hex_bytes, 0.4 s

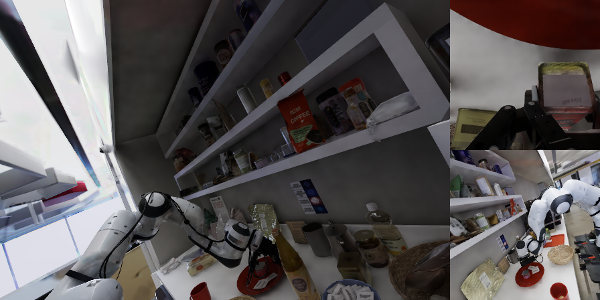R 102 510 893, 63 75 -22, 35 -2 94, 45. Camera 557, 5 -10 99, 90 43 0

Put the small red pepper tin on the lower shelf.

4BB7634C56987F8646EF9
